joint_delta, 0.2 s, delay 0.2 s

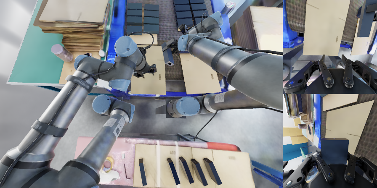R joints -82 -90 -125 -56 135 -2, 402 -153 308, -12 69 -71, 11 -70 -70, 77. L joints -107 -54 -137 -69 72 -31, 200 -21 340, 7 -35 -94, 19 -92 35, 62. Camera -57 19 911, 22 1 -98, 3 -100 0

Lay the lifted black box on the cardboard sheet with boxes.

R515491501570465644460 L275598467419614281501
